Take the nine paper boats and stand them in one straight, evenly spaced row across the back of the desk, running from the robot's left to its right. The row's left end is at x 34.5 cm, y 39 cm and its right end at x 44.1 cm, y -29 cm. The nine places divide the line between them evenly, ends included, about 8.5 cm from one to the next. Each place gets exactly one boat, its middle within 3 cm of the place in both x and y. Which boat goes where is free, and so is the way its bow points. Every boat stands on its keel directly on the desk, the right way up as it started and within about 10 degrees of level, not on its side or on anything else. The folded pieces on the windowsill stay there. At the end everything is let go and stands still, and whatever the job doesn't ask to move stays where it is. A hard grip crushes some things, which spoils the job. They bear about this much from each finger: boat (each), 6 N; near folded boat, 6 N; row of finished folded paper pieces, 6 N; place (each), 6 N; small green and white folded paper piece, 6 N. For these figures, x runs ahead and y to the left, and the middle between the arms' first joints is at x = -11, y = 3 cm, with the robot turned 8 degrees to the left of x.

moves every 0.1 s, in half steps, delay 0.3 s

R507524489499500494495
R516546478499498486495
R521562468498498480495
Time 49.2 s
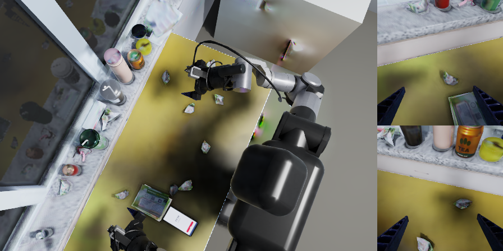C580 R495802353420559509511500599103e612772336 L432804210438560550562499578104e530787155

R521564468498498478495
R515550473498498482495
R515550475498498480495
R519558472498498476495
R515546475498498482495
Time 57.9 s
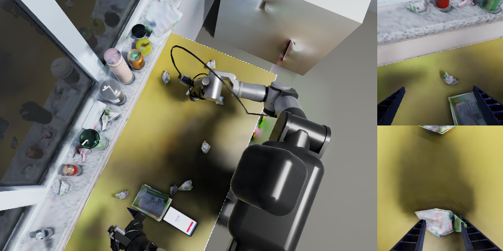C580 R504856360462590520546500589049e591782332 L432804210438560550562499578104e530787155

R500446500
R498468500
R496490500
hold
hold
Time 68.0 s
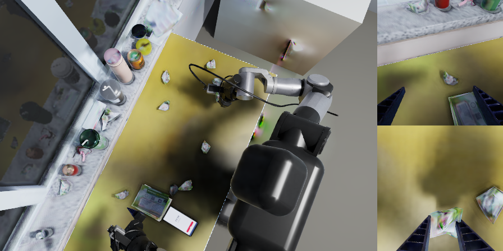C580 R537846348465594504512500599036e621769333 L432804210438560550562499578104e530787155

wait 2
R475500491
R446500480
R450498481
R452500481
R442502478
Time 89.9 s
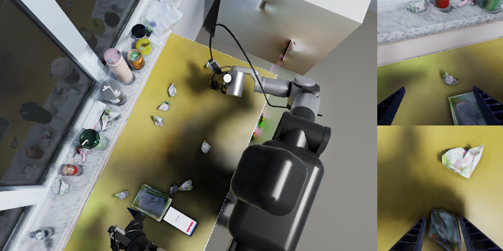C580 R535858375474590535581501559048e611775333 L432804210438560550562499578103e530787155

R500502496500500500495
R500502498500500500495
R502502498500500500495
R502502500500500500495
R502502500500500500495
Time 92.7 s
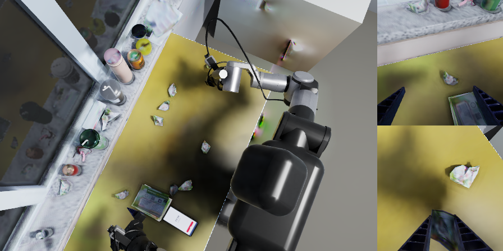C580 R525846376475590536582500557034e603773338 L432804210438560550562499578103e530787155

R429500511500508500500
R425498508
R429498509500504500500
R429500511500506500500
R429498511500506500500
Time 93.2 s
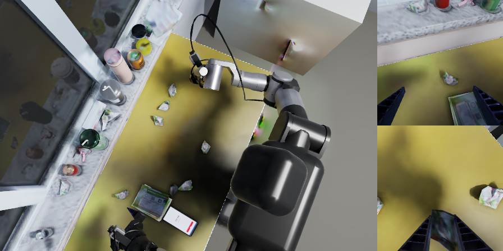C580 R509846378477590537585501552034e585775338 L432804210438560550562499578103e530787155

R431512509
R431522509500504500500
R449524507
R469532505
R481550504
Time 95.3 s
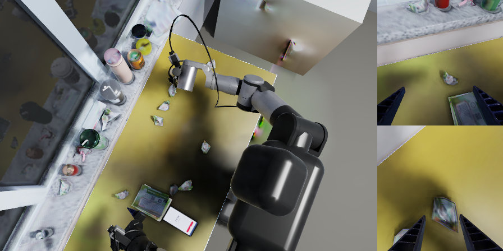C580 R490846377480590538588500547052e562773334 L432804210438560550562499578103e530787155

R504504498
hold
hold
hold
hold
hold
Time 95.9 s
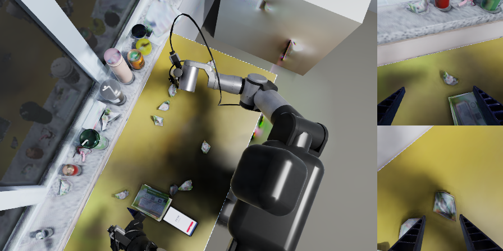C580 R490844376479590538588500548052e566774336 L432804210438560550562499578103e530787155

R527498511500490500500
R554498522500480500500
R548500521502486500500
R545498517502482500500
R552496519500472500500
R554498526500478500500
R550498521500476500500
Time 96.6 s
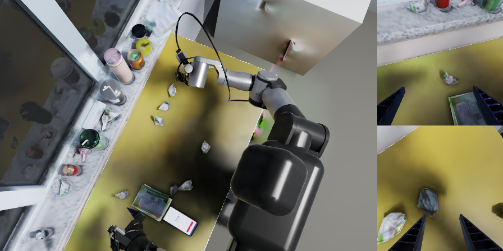C580 R501844380473590534579500562052e579773340 L432804210438560550562499578103e530787155

R558496522502470500500
R548498521502480500500
R547500517500478500500
R554496522500470500500
R550498523500482498500
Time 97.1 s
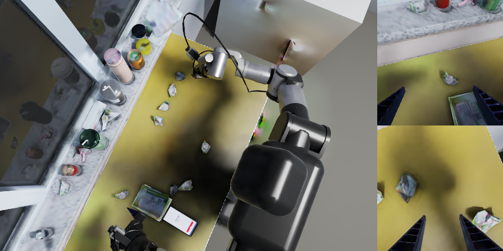C580 R513844385467590528565500576052e594769344 L432804210438560550562499578103e530787155

R546498521500482500500
R552498519500474502500
R556502524502480498500
R542500518502486498500
R535498516500488500500
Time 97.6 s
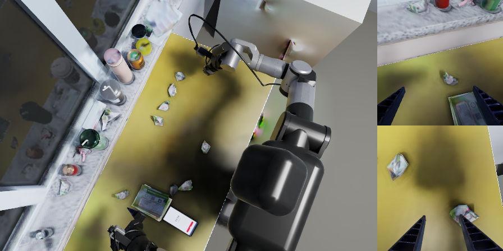C580 R525843389461590519544501590052e604764345 L432804210438560550562499578103e530787155

R533500515500490500500
R525500513500494500500
R519500510500494500500
R515500508
R515500508500496500500
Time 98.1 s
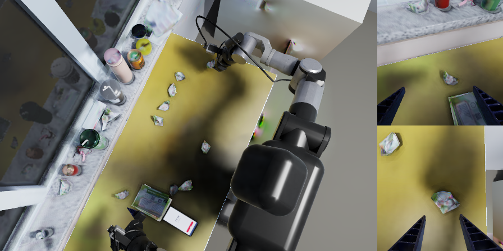C580 R534843392459590515534500594052e610760346 L432804210438560550562499578103e530787155

R514500505
R513500507500496500500
R514500505
R509498507502498500500
R504500502
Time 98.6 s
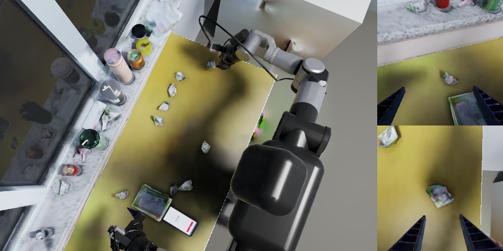C580 R537843394458590512529501596052e612759346 L432804210438560550562499578103e530787155

hold
hold
hold
R490522503
R479544504
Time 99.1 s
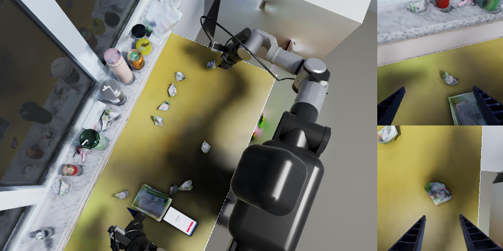C580 R538843395458590513529500596052e611760345 L432804210438560550562499578103e530787155

R474554499
R474552501
R478544504
R480538502
R486526503
R490520501
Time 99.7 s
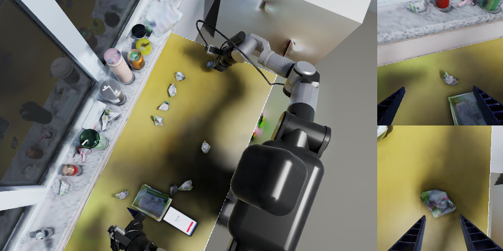C580 R533854395458590513528500596052e605765344 L432804210438560550562499578103e530787155

R494510501498500498495
R496504498498500498495
R496500498500500500495
R498502498500500500495
R500502498500500500495
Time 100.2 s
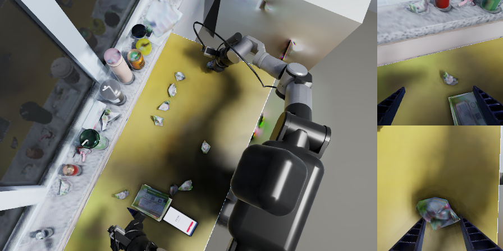C580 R531858396458590512529500596048e600768344 L432804210438560550562499578103e530787155

R502502498500500500495
R500502498500500500495
R500502498500500500495
R500500500500500500495
R500500500500500500495
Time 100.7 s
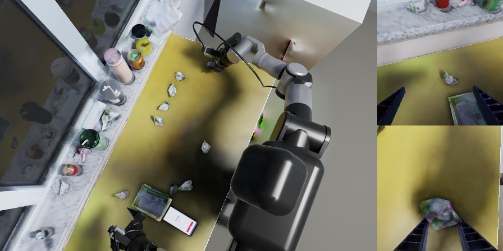C580 R531858396458590512529500596040e600768344 L432804210438560550562499578103e530787155

R500500500500500500495
R500500500500500500495
R500500500500500500495
R500494500500500500509
R500488500
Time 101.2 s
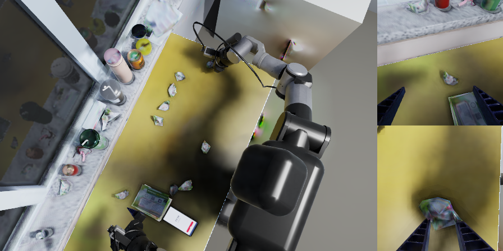C580 R531858396458590512529500596036e600768344 L432804210438560550562499578103e530787155

R502468502
R502450504
R498442504
R498444502
R498466502
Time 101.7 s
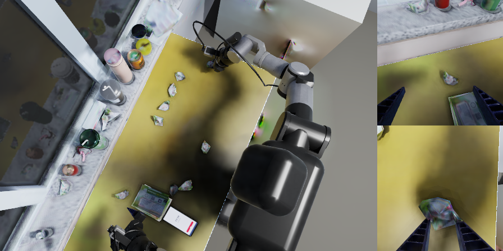C580 R531853396459590512529500596037e602766345 L432804210438560550562499578103e530787155

R500488502
hold
hold
hold
hold
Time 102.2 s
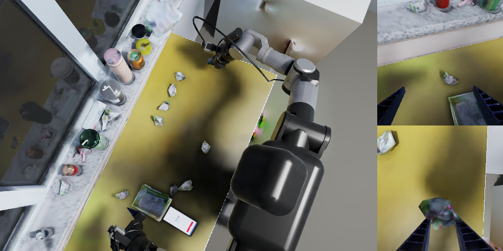C580 R531846396458590512529500596037e605763346 L432804210438560550562499578103e530787155

R482498476
R463498454
R470502461
R470502461
R461500452
R450500439
R452498443
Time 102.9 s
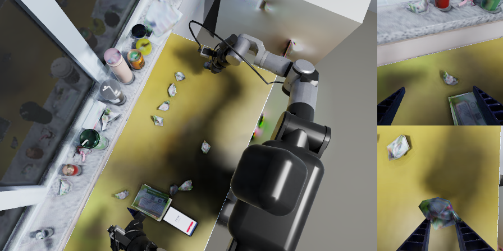C580 R526846389459590513530500595037e604764345 L432804210438560550562499578103e530787155

R452498443
R450498441
R468498462
R468498462
R463500454
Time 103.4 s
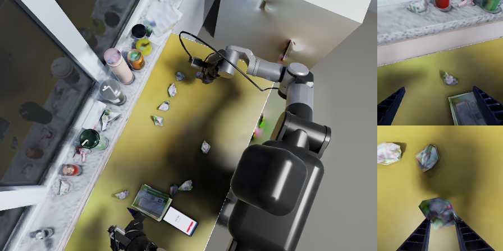C580 R514846374459590513530500595037e600768343 L432804210438560550562499578103e530787155

R448500436
R468498462
R468498462
R463500454
R448498436
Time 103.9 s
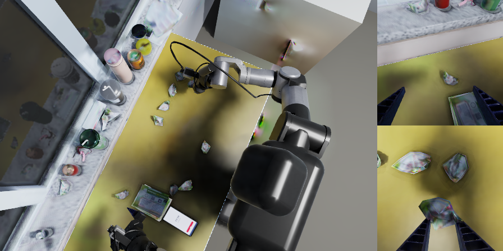C580 R506846363458590512529501596037e595772341 L432804210438560550562499578103e530787155

R469498465
R470496463
R461498454
R448498436
R469498465
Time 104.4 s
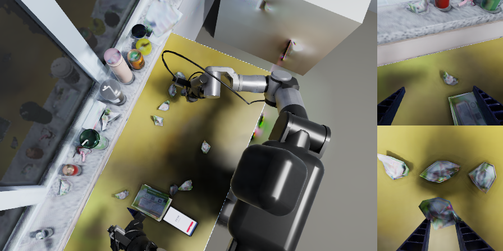C580 R497846352459590513530500595037e587776338 L432804210438560550562499578103e530787155

R471500465
R461500454
R450498437
R469498465
R471498467
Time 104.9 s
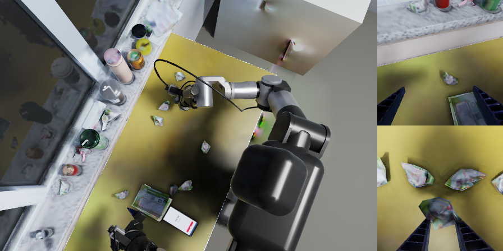C580 R487846339459590512530500596037e579779334 L432804210438560550562499578103e530787155

R462500456
R450498439
R471498465
R471498465
R462500456
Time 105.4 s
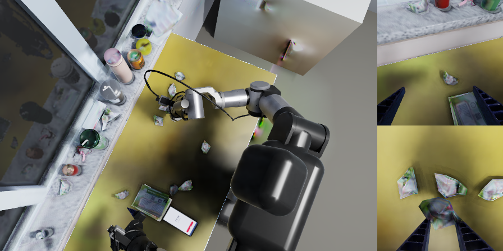C580 R478846328458590512529501596037e569781328 L432804210438560550562499578103e530787155

R450498439
R471498467
R471498465
R462500456
R452498439
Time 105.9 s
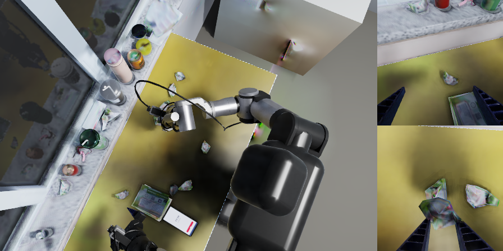C580 R470846318459590512529501596037e559781321 L432804210438560550562499578103e530787155

R471498467
R471506467
R462516458
R459516448
R475534469e468484481
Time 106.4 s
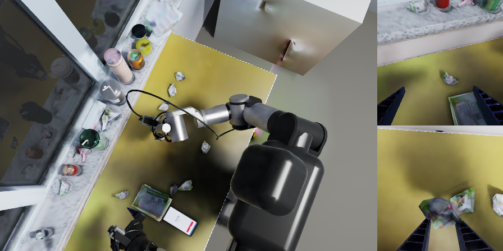C580 R462847307459590512530501596037e551780314 L432804210438560550562499578103e530787155

R484552482e477486488
R494548495
R498534498
R498516500500498500515
R498502502502498500515
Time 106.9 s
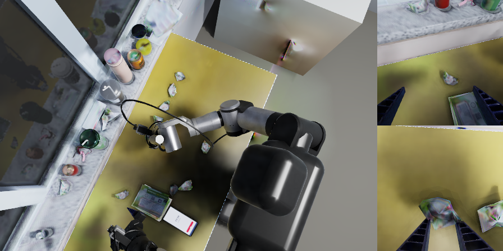C580 R457856301459590512529501596037e545778309 L432804210438560550562499578103e530787155

R498498500502498500509
hold
R496498500
R496498500
hold
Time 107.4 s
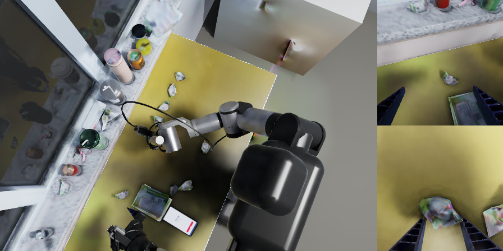C580 R457858301459590512529500596051e545778308 L432804210438560550562499578103e530787155

R508476497
R519456494
R529438491e520496544
R535428490e519492548
R519454492
R505486492
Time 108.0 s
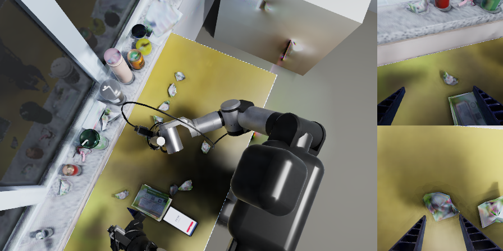C580 R461850300459590513529500596051e546778311 L432804210438560550562499578103e530787155

R506504501
R504504502
R504504502
R504504500
R504502500
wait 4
R520500478498490500507
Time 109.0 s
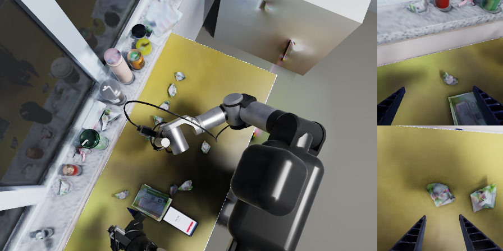C580 R463844299458590512528500596051e549778316 L432804210438560550562499578103e530787155

R539498456498478502507
R534500461500482502500
R534498459500480502500
R539496454500472504500
R537500458500474502500
R537498458500474502500
R541496450500468504500
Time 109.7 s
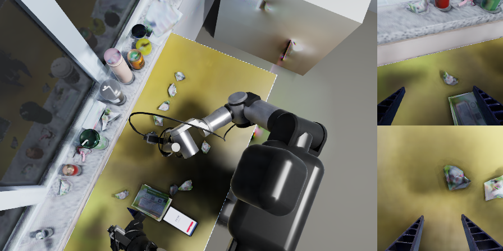C580 R472844288455589503509501600057e555780319 L432804210438560550562499578103e530787155

R532498463498478502500
R532498461498476502500
R539496452500466504500
R532500465500478502500
R530498467500478502500
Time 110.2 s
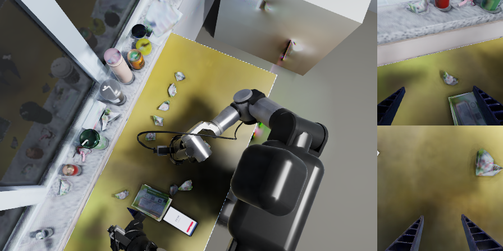C580 R481843278454589492486501599057e561782322 L432804210438560550562499578103e530787155

R539496454500468504500
R530498465498478502500
R530498465498478502500
R539498456500468504500
R532500463500476502500
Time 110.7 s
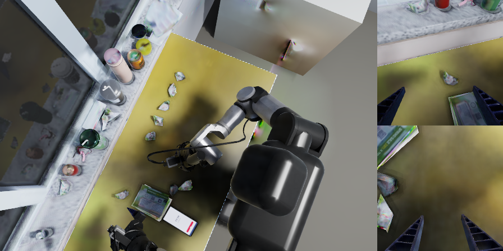C580 R491843268456588481463502593057e565782325 L432804210438560550562499578103e530787155

R532498465500480502500
R537496458500474502500
R534496459498476502500
R527496469500482502500
R523498472500486502500
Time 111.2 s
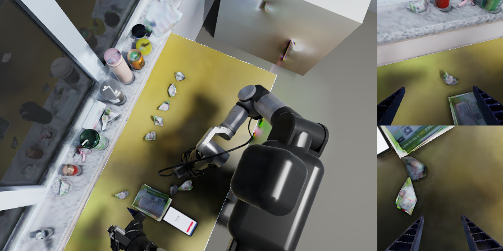C580 R500843258460587471443501582057e567782326 L432804210438560550562499578103e530787155

R519498474500488502500e507508493
R512496479500490504500
R512498483500492502500
R509498487500494502500
R507498487500494502500
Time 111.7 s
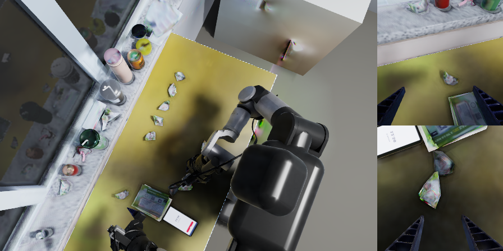C580 R506843251463586465432500574057e568782326 L432804210438560550562499578103e530787155

R507498487500494502500
R507498487500494500500
R505496486498494502500
R503496490
hold
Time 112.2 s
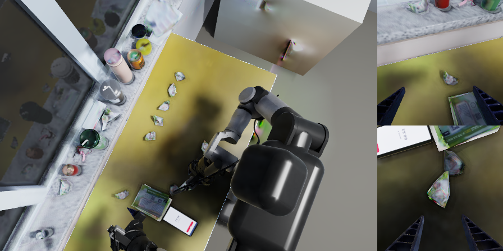C580 R509843248464586464429500571057e568783325 L432804210438560550562499578103e530787155

hold
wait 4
R491522491502496500500
R480544482502494500500
R476552477
R476552477500498500500
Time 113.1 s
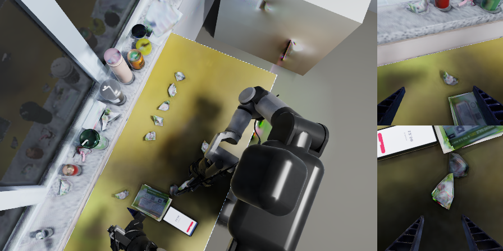C580 R508845246465586462427500568057e567784323 L432804210438560550562499578103e530787155

R480544480
R483536486
R487526491
R491518493
R492508495500500500495
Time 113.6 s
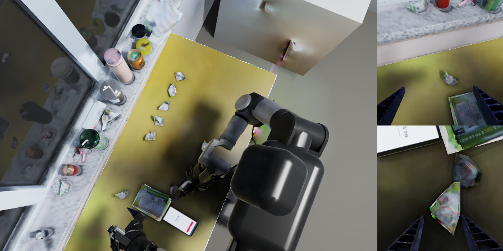C580 R503856241466586462426500567057e565786318 L432804210438560550562499578103e530787155

R496500498500498500495
R498500500502500500495
R498500502502500500495
R498500500500500500495
R500500500500500500495
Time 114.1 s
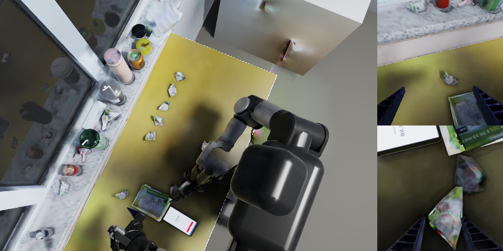C580 R502858240465586462426500567051e564786316 L432804210438560550562499578103e530787155

R498500502500500500495
R498500502500500500495
R500500502500500500495
R500500500500500500495
R500500500500500500495
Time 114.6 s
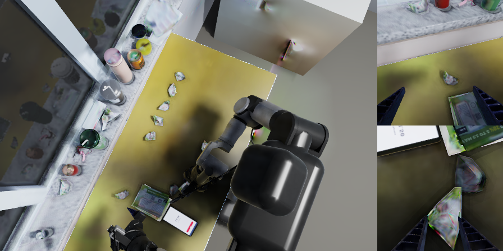C580 R502858240466586462426500567044e564786316 L432804210438560550562499578103e530787155

R500500500500500500495
R500494500500500500509
R500488500
R498468498
R496450498
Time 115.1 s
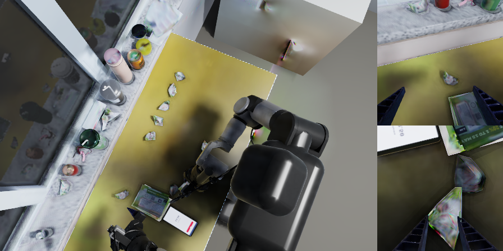C580 R503858240466586462425500567043e564786316 L432804210438560550562499578103e530787155

R496442498
R496442498
R496464498
R496486498
hold
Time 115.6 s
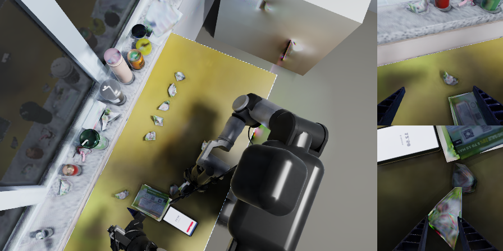C580 R502847240466586462425500567044e562784318 L432804210438560550562499578103e530787155

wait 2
R476498516500506500500
R450500533500514500500
R459500528500510500500
R461500526500512500500
R448500535500516500500
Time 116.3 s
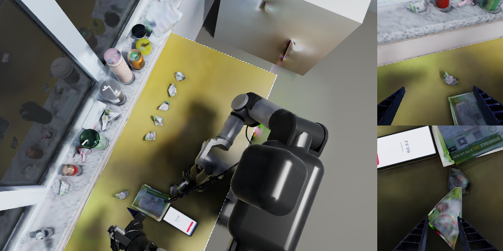C580 R497846244464586463429500570044e560783319 L432804210438560550562499578103e530787155

R437498542500520500500
R438498540500520500500
R438498538500522502500
R438498540500522502500
R461498524500514500500
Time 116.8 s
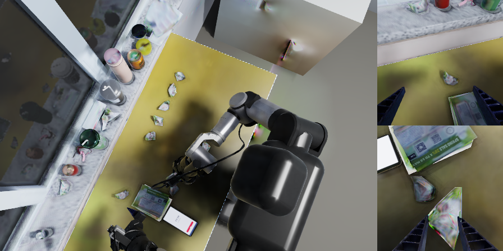C580 R484846253459586470441500581044e557781318 L432804210438560550562499578103e530787155

R461498524500514500500
R451500531500518500500
R437498542500522502500
R459498524500514502500
R461500526500512500500
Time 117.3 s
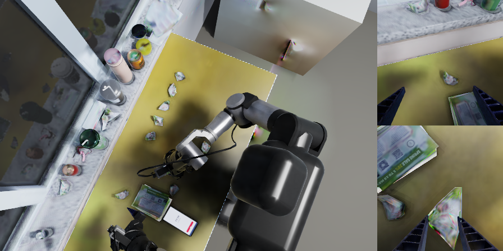C580 R471846262455586477455500589044e552780316 L432804210438560550562499578103e530787155

R448500533500516500500
R437498542500520500500
R461498524500512500500
R463506524500512500500
R451518529500514500500
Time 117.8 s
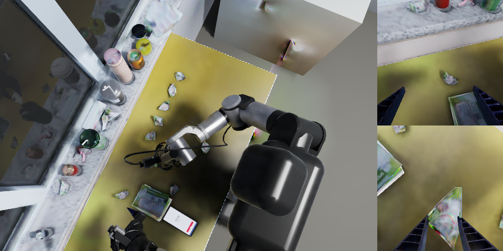C580 R459846271452586484468500595044e547777313 L432804210438560550562499578103e530787155

R448518535500514500500e465474484
R465536525500508500500e473482485
R478554518
R495552508
R500536502
